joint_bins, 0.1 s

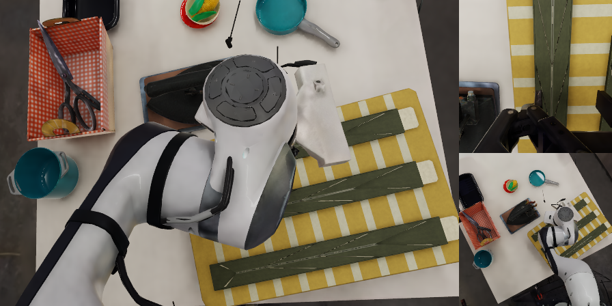R joints -28 13 11 -122 -3 135 -118, 540 -166 151, -1 0 -100, -97 -24 1, 64. Camera 441 -209 784, 16 18 -97, 3 -98 -18

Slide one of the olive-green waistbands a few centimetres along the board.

125 126 126 124 129 129 123 183
